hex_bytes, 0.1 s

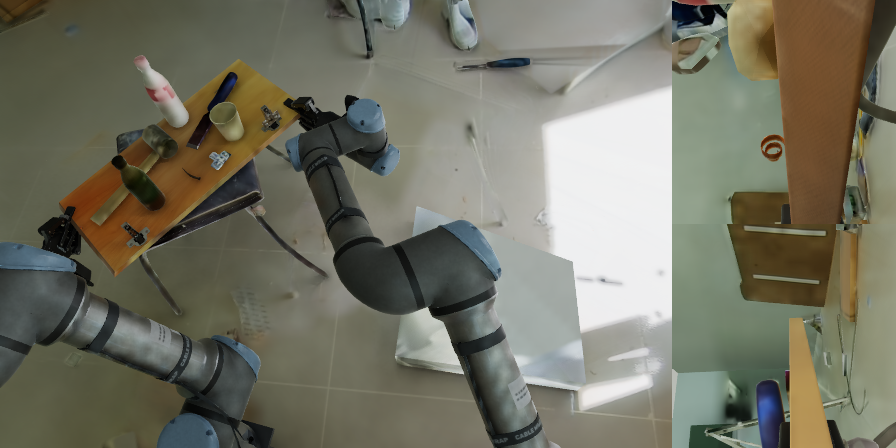R -288 994 887, -76 0 64, -2 100 -3, 18. L -827 994 624, 17 0 99, -3 100 1, 17. Camera 1439, -15 87 47, 99 17 0

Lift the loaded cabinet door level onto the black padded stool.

80080B800800800800FF780080D800800800800FF9
